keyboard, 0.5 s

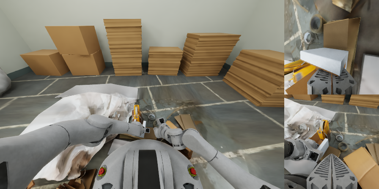R 111 704 403, -18 78 59, 96 0 29, 0. L -20 882 487, 6 89 46, -11 46 -88, 0. Base. Camera 976, 0 63 78, 100 0 0

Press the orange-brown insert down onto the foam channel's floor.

L> f4
